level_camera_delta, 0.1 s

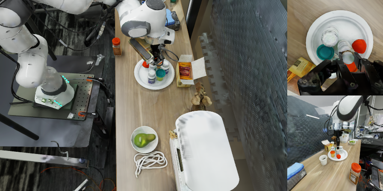R 44 827 613, 0 100 1, -60 0 80, 26. Camera 931, 0 89 45, 100 0 0

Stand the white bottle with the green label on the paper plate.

R502503500500500499474
